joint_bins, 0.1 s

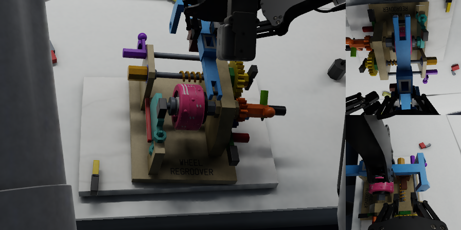R joints 89 42 -93 -71 55 17 62, 515 -66 248, 4 77 -64, 100 -5 0, 22. L joints -113 7 111 -65 -16 -38 -79, 491 -4 249, 10 0 -99, 5 100 1, 18. Camera 2 203 750, 55 -23 -81, -12 -97 19

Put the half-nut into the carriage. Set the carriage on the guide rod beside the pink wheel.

123 151 130 102 116 104 110 106 128 128 128 128 128 128 128 0
